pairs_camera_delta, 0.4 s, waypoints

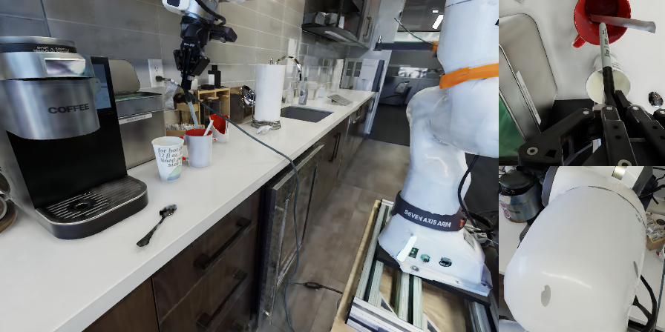R -180 -234 686, -26 92 30, 76 39 -52, 7. Camera 342, 6 -91 -41

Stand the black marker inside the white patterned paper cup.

position x=-54 y=+37 z=-84 rotation rx=-0.4 ry=+0.4 rz=+0.4 grip=-7
